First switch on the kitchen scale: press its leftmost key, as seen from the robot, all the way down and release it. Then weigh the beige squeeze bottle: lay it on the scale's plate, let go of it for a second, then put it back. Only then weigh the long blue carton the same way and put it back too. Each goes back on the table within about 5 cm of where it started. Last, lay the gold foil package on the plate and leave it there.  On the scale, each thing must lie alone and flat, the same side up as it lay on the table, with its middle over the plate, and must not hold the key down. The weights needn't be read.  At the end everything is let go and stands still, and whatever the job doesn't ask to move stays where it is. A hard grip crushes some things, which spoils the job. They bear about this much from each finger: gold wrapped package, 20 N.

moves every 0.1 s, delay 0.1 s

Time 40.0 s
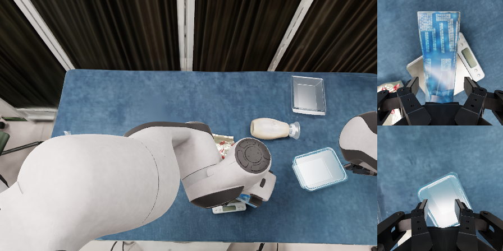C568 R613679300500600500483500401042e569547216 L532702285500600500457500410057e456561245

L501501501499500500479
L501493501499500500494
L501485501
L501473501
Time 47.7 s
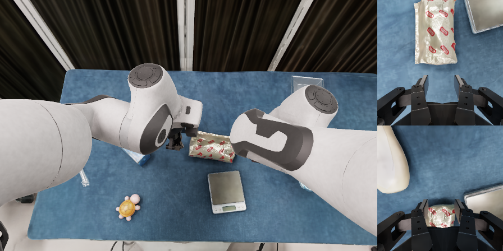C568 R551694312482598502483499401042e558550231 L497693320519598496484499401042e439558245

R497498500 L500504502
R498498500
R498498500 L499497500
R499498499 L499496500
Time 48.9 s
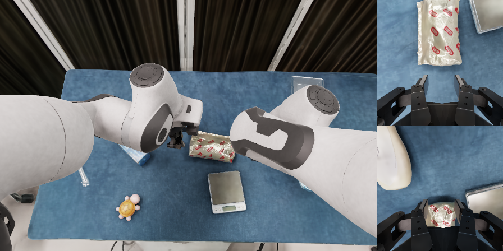C568 R550694313481598503484500401042e558550230 L498694322519598497484500401042e439559247

R500501498 L499499497
R500501498 L498500496
R500501498 L498501496
R500501498 L498501496
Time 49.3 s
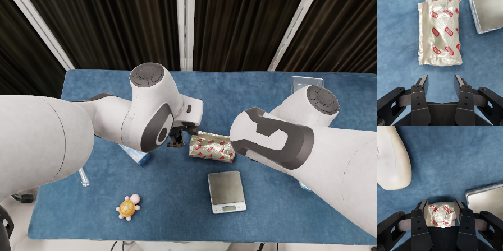C568 R550694313481598503484500401042e558550230 L498694322519598497483500401042e439559247

L498501497
L499500498
hold
hold
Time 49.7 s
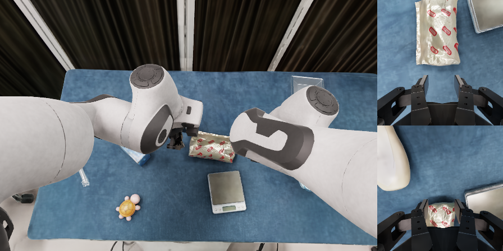C568 R550694312481598503484500401042e558550230 L497694321519598496483500401042e439559247

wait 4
R497509501 L500510500
R493519502500499500500 L499520499500499500500
R490531503500498500500 L499532498500498500500
R489542505500497499500 L500542500
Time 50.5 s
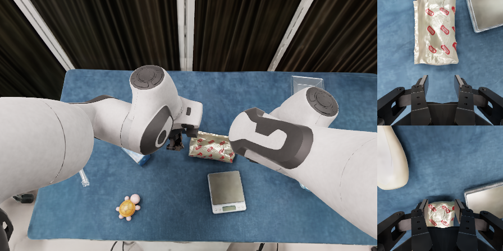C568 R548695312479598503483499401042e557551232 L496696319518598496484498401042e439560248

R493546505500497498500 L503545503
R497544506500498498500 L505544504
R500535509 L506536506
R501527512 L506528508
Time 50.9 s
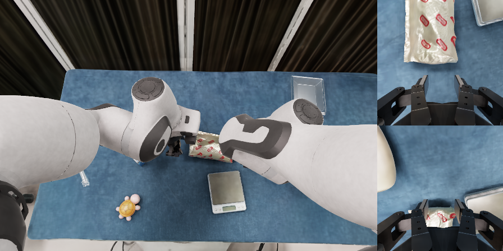C568 R546706310481598502485499401042e555554239 L496706318518598495485498401042e439563252

R502517513 L505519510
R502512513 L505513511
R502508512 L505510512
R502507512 L506509512
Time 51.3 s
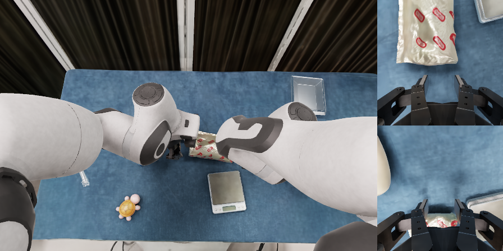C568 R546708310481598502485499401042e554555243 L496708317518598495485498401042e440565254

R502508511 L506509511
R502508511 L506509509
R502508509 L505508506
R502507506 L503506504
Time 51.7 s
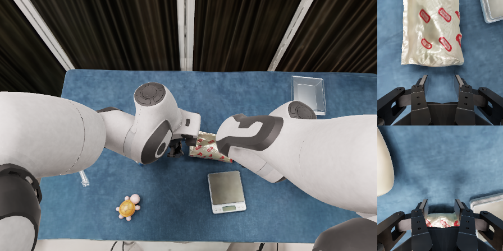C568 R546709312481598503485500401042e554556244 L497710319518598497485499401042e440566256

R501505504 L501502502
R500502501
L498497500
R499497499 L498497499
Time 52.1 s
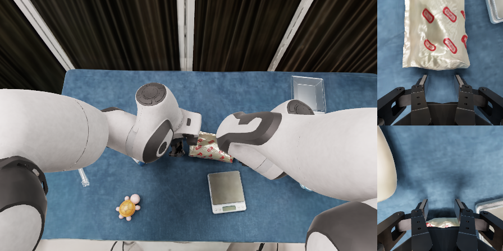C568 R547711314481598502486500401042e555558246 L497711320519598497485499401042e440568257

R499497499 L498497499
R500497499 L498497498
R500497499 L498497498
R500497499 L498497498
R500497499 L498497498
R500497499 L498497498
R500497499 L498497498
R500497498 L498498498
R500498498 L498499497
R500499497 L498500496
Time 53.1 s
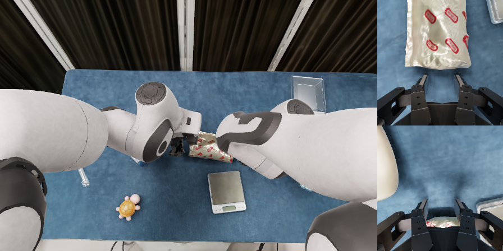C568 R546710314481598503486500401042e555557246 L497710321519598497485500401042e440567257

R500499496 L498500496
R500500496 L499500497
R500500496
R500500497
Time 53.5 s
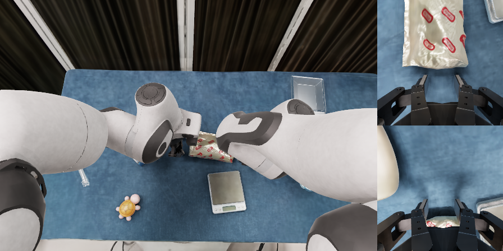C568 R547710314481598503486500401042e555557246 L497711320518598497485500401042e440567257

R500500498
hold
hold
hold
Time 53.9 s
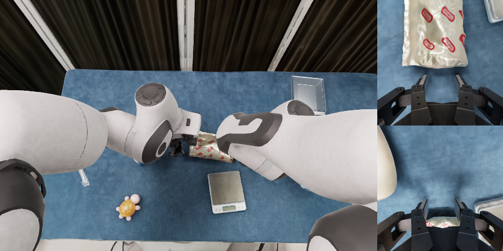C568 R547710313481598503486500401042e554557246 L497710320518598497485500401042e440567257

hold
R495500501 L505500500
R491500501 L509500499
R488500502 L512500498
R486500503 L514500498
R486500503 L514501499
R486500504 L514501500
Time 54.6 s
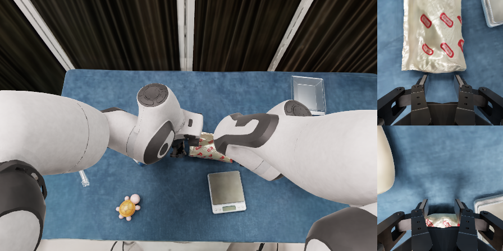C568 R544710313481598502487500401042e554557245 L500710319519598496485499401042e441567256

R488500505 L513501501
R489500505 L512501502
R492500505 L510501504
R493500505 L509501504
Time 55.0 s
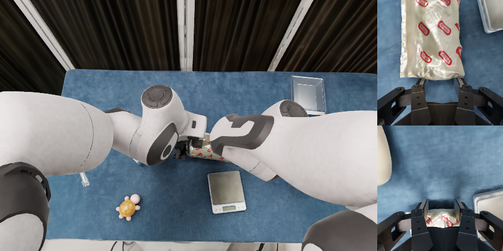C568 R542710313481598502487500401042e553557245 L501710318519598496485499401042e442567256

R493501505 L508501505
R493501505 L508501505
R493501506 L508501505
R494501505 L508501505
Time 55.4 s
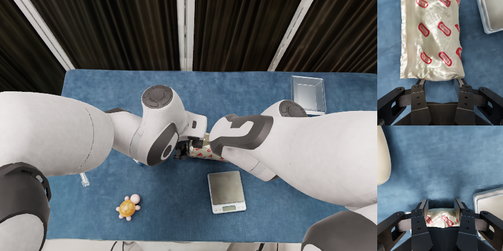C568 R542710313481598503486500401042e553557245 L501710318519598496485499401042e442567256

R495501505 L508501505
R496501504 L508502504
R497502502 L508502502
R497502501 L508502501
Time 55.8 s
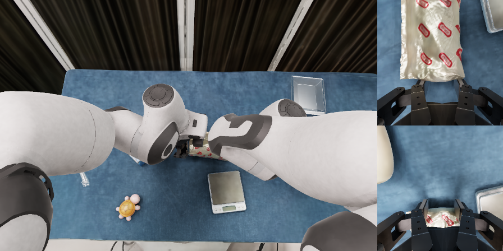C568 R541709314481598503485501401042e553557245 L501710319517598497485500401042e442567256

R497503501 L508502500
R497503501 L508502499
R497503501 L508502499
R496503500 L508502499
R496503500 L508502499
R496503500 L508502499
R496503500 L508502499
R496503500 L507502499
R497495500 L507494499
R497487500 L507486499
R497475500 L507474499
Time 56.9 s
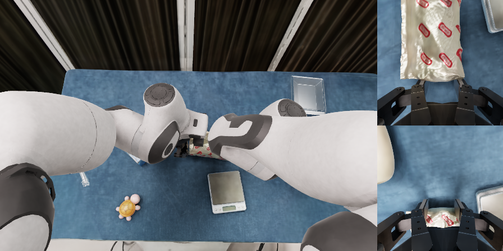C568 R542709314481598504484501401042e553556244 L501709320517598497485499401042e442566255

R496464499 L507463498
R498456492 L508456491
R499452484 L510453483500498497500
R503454466 L514456467499498497500
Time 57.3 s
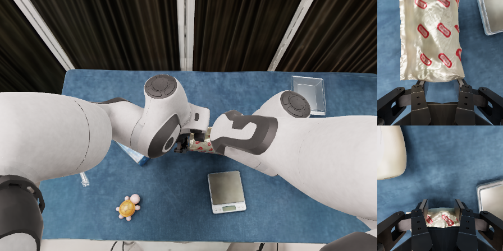C568 R542699316481598504484501401042e555552236 L502698321516599498485500401042e442561249

R506458451 L516460451499499497500
R507466438 L518469439499499497500
R507471432 L518475433
R507480430 L518485432
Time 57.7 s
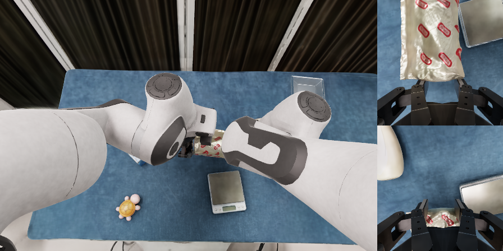C568 R546691306481598504485501401042e558548223 L506690310517599497486499401042e443555239

R507487430 L518492433
R506498437 L518503441
R506506444 L517512449502500497500
R504515457 L515521462502500496500
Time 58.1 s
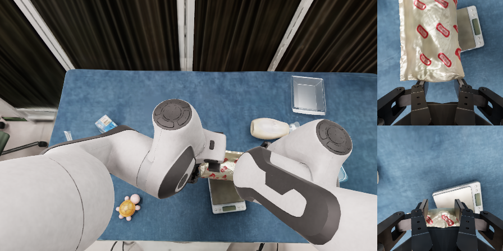C568 R550691287481598503484499401042e561545209 L509690292515599496484499401042e446551229

R502521468 L514526472501498496500
R500521479 L511525482500498496500
R497519487 L509524491500498496500
R496514492 L508518497500499496500
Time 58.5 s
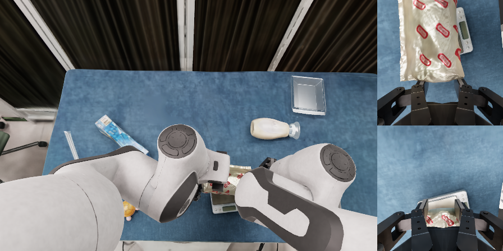C568 R551695282481598504484501401042e562545208 L511694286516599497485499401042e447551229

R496510495 L508514499500499497500
R496507496 L508509499500499497500
R496504497 L508506500501499497500
R497503497 L508504501501500497500
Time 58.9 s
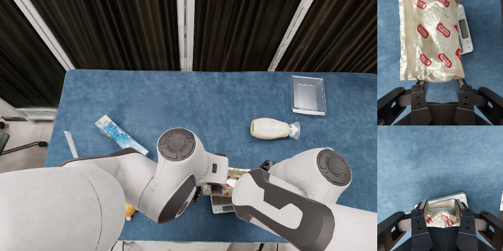C568 R551697282482598503484501401042e561546211 L511697286516599496486498401042e447552232

R497502497 L508504501501500497500
R497502497 L508504500501500497500
R497502497 L508504500501500497500
R497502497 L508504500501500497500
R497502497 L508504500501500497500
R497502497 L508504500501500497500
R496502497 L508504500501500497500
R496502497 L508504500501500497500
R496502497 L508504500501500497500
R496508497 L508509500501500497500
R496513497 L508514500501500497500
R497518497 L508520500501499497500
R497522497499497500500 L509524499500499497500
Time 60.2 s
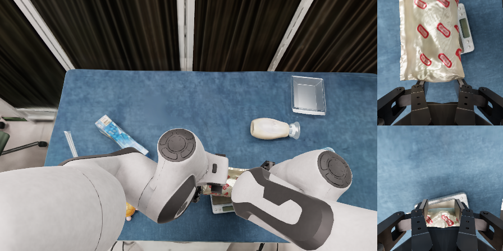C568 R551698281481598505483502401042e561546213 L510698286516599497485499401042e447553233

R498521498498497500500 L509524499500499496500
R498519500498497500500 L509521499500499496500
R498515501 L509516501500500496500
R497511502 L509512502500500497500
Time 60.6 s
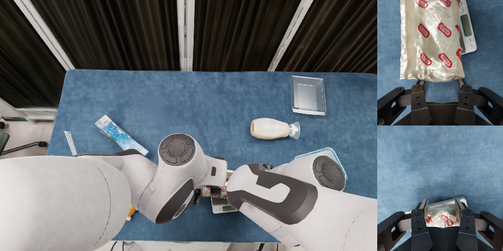C568 R551703280482598504484501401042e558547219 L510703285516599496485499401042e448555237

R502507501 L504508503
R507504500 L499505504501499497500
R511502499 L495504505501499497500
R515502497 L490503505
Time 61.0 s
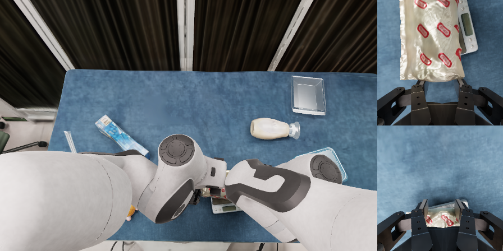C568 R552704281482598503485501401042e557547222 L511704286517599497485499401042e448555239

R520493496 L483495505
R525484495 L476487505
R526467494 L472471504
R526451491 L468456502
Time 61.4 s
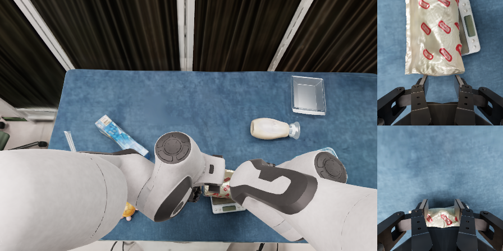C568 R555702282483599501487499401042e560547217 L510701288520598496487499401042e446554236

R523444488 L466449499
R520442485502501502500 L465448498502501504500
R515452483502500501540 L466457497503501505540
R513462482502500499540 L468466496503501504540
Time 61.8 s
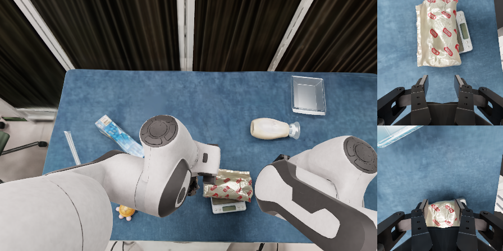C568 R560685283480598502486499401049e564546198 L507685289521598495486498401048e447549220

R511479483501500499540 L473481496503500503540
R511492483500500498530 L476493496502500502531
R511501484499499498517 L479502495501500501519
R511505485 L482507494500500500507
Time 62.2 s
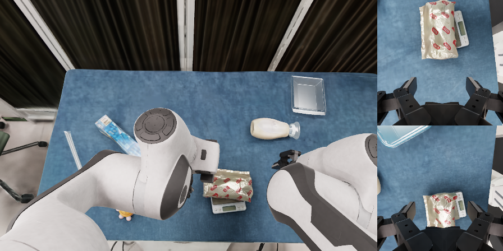C568 R560680283479598504485501401085e564547188 L505680289519598498485500401085e450547210

R511505486 L483507494
R511504487 L484507495
R509503489 L484505497
R506501492 L487502500
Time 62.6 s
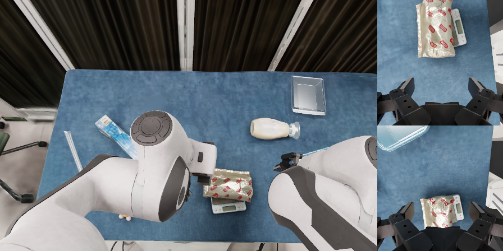C568 R562681280481598502486499401085e564547187 L502682287519598496486499401085e450547208

R502499496 L492500503
R500498499 L497498503
R499498500 L501498502
L503499501
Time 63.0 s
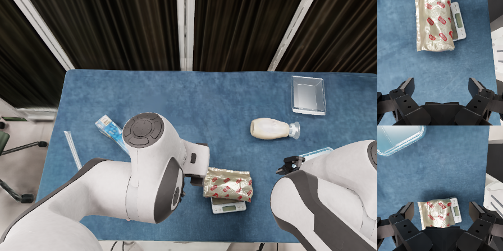C568 R563681279481598502486500401085e563547186 L500681288519598497486500401085e450547207

L503501500
L503501500
L502501500
L502501500
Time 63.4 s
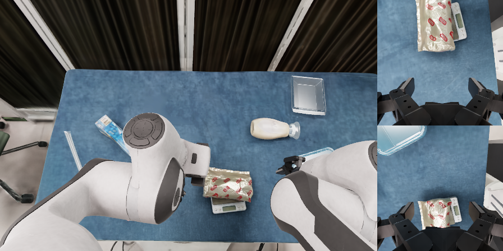C568 R563681279481598502486500401085e563547185 L500681288518598498485501401085e451547207

hold
hold
hold
hold
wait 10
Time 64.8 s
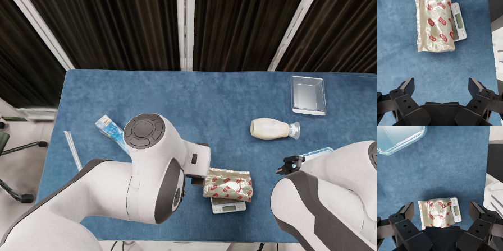C568 R563681279481598502486500401085e563547185 L500681288519598498485500401085e450547207

hold
hold
hold
hold
